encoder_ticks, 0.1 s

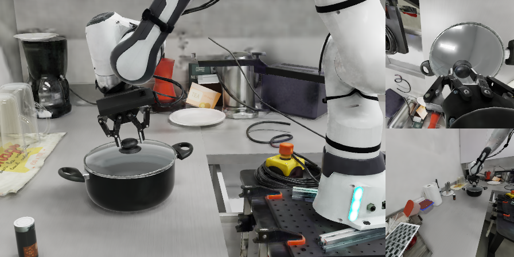R joints 2 21 -24 -124 -12 140 67, 492 -248 155, -14 -20 -97, 97 18 -18, 53. Camera 392 891 577, -5 -95 -32, -100 6 0
2067,2282,1769,633,1913,3641,2807,53

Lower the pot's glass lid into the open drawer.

2066,2284,1772,636,1914,3640,2803,12
